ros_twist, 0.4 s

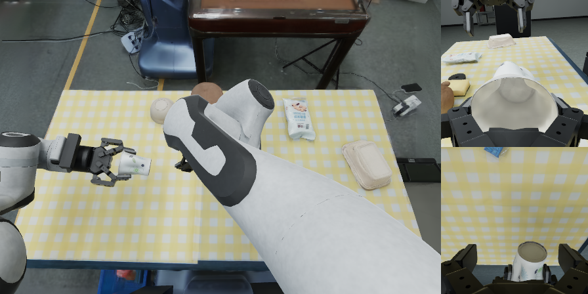R 488 52 246, 0 60 -80, -100 1 1, 85. L 468 205 203, -7 -96 -29, -100 8 -5, 67. Camera 228 -60 867, 40 -1 -92, -3 -100 0

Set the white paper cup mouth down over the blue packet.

right_twist: {linear: {x: 0.043, y: 0.082, z: -0.014}, angular: {x: 0.18, y: -0.01, z: -0.02}}
right_gripper: {position: 0.085}
left_twist: {linear: {x: 0.066, y: 0.003, z: 0.015}, angular: {x: -0.37, y: 0.09, z: 0.08}}
left_gripper: {position: 0.066}
